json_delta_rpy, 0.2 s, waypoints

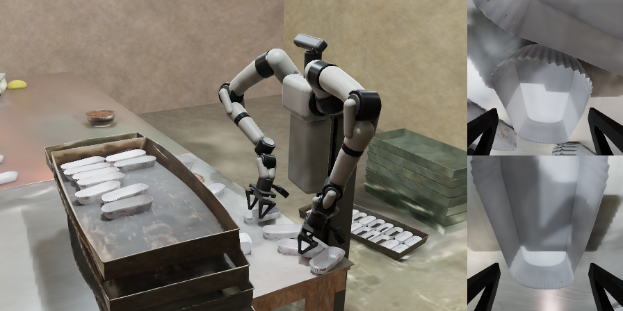R 180 -20 36, 31 3 -95, -11 99 0, 81. L 120 258 35, 24 -29 -93, 61 79 -9, 81. Camera 858 1644 914, -31 -89 -34, -94 33 0

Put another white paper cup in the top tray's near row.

{"right": {"position": {"x": -0.7, "y": -0.3, "z": -3.0}, "rotation": {"roll": -0.1, "pitch": 0.3, "yaw": 0.2}, "grip": 0.92}, "left": {"position": {"x": -2.3, "y": 0.2, "z": -2.3}, "rotation": {"roll": 0.1, "pitch": 0.3, "yaw": 0.5}, "grip": 0.91}}
